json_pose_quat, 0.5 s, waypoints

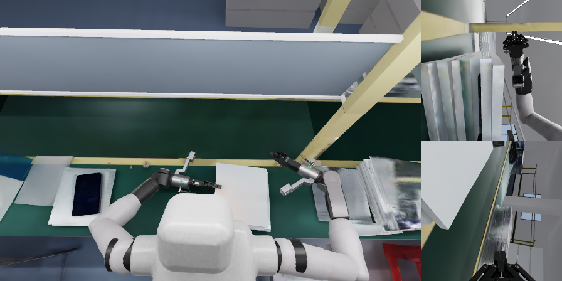R 430 -298 166, 60 76 -25, 15 20 97, 0. L 287 -54 92, -19 -98 0, 0 0 100, 37. Camera -17 -6 1175, 45 -1 -89, 1 -100 1
{"right": {"position": [0.430, -0.298, 0.166], "rotation": [0.200, 0.257, 0.749, 0.577], "gripper": 0.000}, "left": {"position": [0.287, -0.054, 0.092], "rotation": [0.704, 0.704, -0.064, -0.068], "gripper": 0.037}}

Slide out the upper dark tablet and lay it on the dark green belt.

{"right": {"rotation": [0.200, 0.256, 0.749, 0.577]}, "left": {"position": [0.285, -0.066, 0.091], "rotation": [0.703, 0.705, -0.064, -0.068], "gripper": 0.038}}
